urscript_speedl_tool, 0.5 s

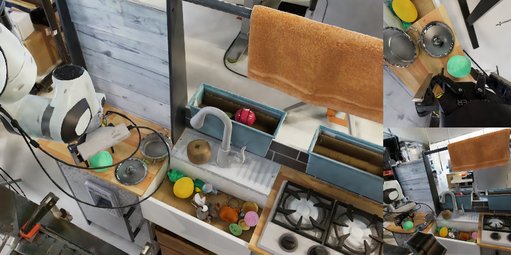R -274 894 618, 1 100 0, -80 1 -60, 80. Camera 921, 0 77 64, 100 0 0

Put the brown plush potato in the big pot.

speedl(in_tool([0.012, -0.011, -0.133, 0.01, -0.04, 0.08]), a=5)
rq_move(26)
